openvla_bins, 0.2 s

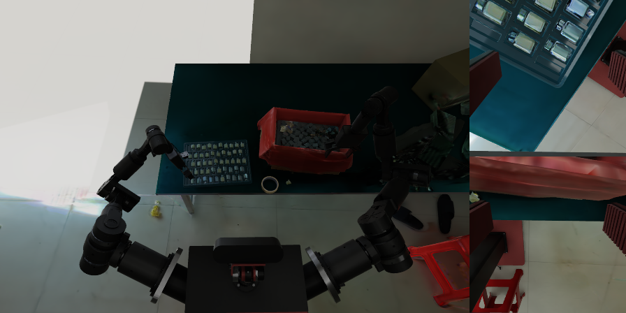R 460 -1 1214, -1 46 89, 100 0 1, 86. L -234 74 1325, 21 47 86, 55 67 -50, 86. Camera 1301, 1 -48 -88

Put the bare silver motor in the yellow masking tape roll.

128 128 128 128 128 128 255 161 121 141 138 154 158 255
